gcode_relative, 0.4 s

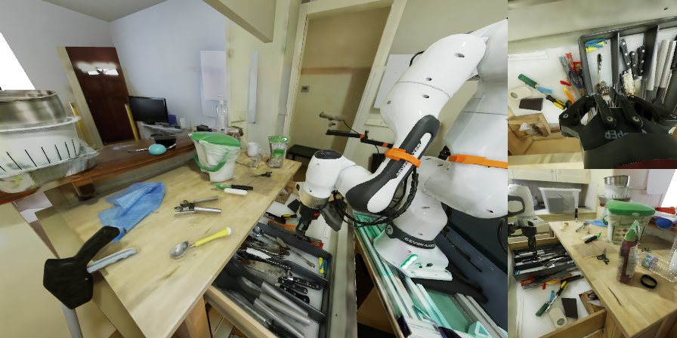R 376 76 -53, 4 -3 -100, 40 92 -1, 27. Camera 476 529 425, 21 -87 -44, -97 -25 5

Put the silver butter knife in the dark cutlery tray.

G91 G1 X-0.4 Y0.1 Z-1.9 A0.0 B0.0 C0.0 S28.0
